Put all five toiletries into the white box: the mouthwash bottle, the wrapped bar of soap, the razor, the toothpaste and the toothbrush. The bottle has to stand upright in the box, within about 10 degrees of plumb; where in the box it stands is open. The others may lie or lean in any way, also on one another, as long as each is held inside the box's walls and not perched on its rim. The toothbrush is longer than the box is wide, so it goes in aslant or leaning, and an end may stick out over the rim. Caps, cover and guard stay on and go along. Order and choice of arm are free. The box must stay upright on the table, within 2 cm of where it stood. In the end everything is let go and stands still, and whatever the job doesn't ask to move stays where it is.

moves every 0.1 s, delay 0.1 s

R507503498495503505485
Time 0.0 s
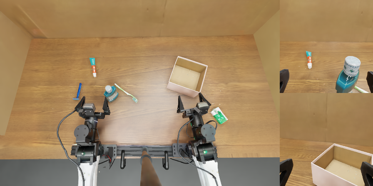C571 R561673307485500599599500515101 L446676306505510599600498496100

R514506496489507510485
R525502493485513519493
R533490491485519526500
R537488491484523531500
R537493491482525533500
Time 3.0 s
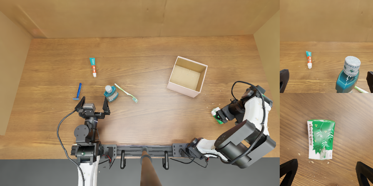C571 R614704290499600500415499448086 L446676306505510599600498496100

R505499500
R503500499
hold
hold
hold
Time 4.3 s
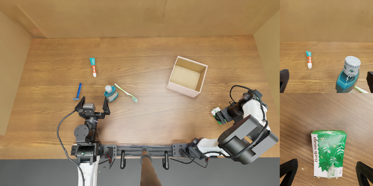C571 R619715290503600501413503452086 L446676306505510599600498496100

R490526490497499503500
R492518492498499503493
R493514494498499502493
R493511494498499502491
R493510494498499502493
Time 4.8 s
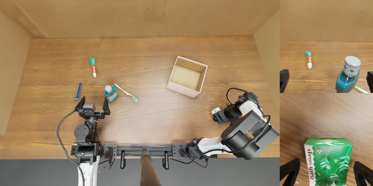C571 R619722289502600500412502452079 L446676306505510599600498496100

R493508495498499502490
R494506495499499502493
R495505496499499501460
R496504497499499501460
R496504497499499501460
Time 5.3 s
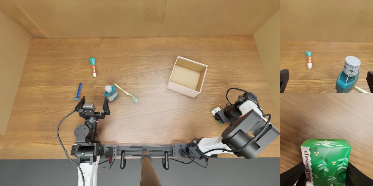C571 R619723289501600499412501452051 L446676306505510599600498496100

R496503497499499501460
R496492498499498501460
R496481499
R492462511502491498490
R492446524506484494490
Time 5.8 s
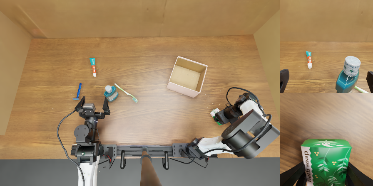C571 R616720287497600495412495452051 L446676306505510599600498496100

R483435541510473491490
R474434551512464491490
R466436555512459491490
R463436555512457491490
R461438556512456491490
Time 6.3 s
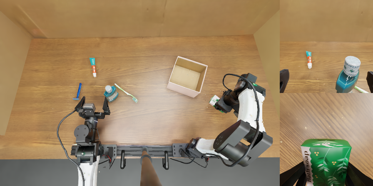C571 R607696303505600504437507423051 L446676306505510599600498496100

R460441556512455491490
R457457559512454491490
R454475562510454491490
R449498563507454490490
R447509568509454490490
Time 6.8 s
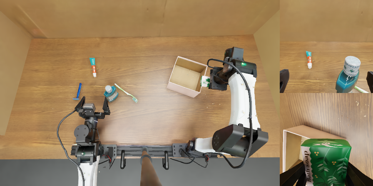C571 R590678328508597524491524403051 L446676306505510599600498496100

R450516562509455490490
R455519555509456490490
R467520538508462491490
R475519525507466492490
R483512510504477495490
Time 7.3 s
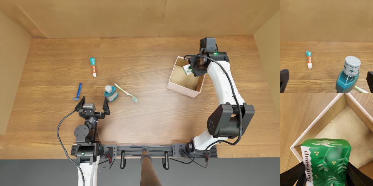C571 R574686352504592539543534416051 L446676306505510599600498496100

R486513499500485498490
R487511496498490500490
R487509496498493501490
R487508496499494502490
R487508496499495502490
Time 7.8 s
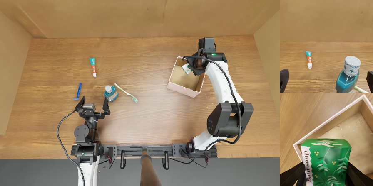C571 R573687354503591542555533423051 L446676306505510599600498496100

R490506497499496502490
R494502498500497502490
R497500500
hold
hold
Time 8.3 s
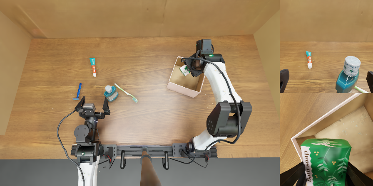C571 R570689353499591541558534425051 L446676306505510599600498496100

hold
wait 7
R501506500
R501512501
R500527499
R500539498499501500490
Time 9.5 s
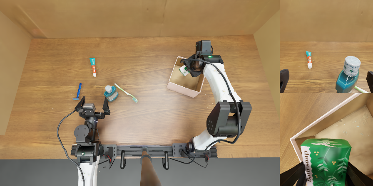C571 R570692354499591542558535426051 L446676306505510599600498496100

R501549496497501500490
R500555495496501500490
R500553495495501500490
R500548494495501500490
R500535495496501500490
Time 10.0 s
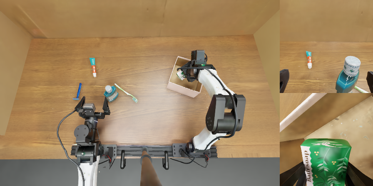C571 R570708354499590544558536427051 L446676306505510599600498496100

R500526496497501500490
R500517497497501500490
R500514498497501500490
R500511500497501500518
R500509502497501500518
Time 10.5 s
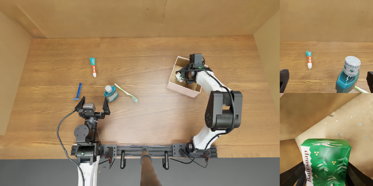C571 R570714353499590543558536426052 L446676306505510599600498496100

R500495501497501500515
R500482499
R500456502500497499500
R500432506504492499500
R492418509507481498464
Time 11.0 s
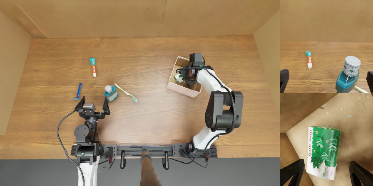C571 R570711349499594534559528424067 L446676306505510599600498496100

R483418508508472498464
R462441499507464497484
R445461491506459497500
R426478482504456496500
R420484478505456497500
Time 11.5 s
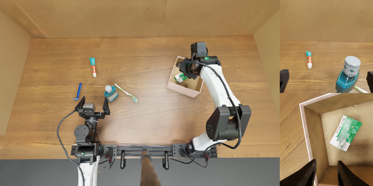C571 R558689346488593536583529453032 L446676306505510599600498496100

R419488476505457497500
R421493472504458497500
R423503470504459497500
R424509470504460498500
R425519471503460498500
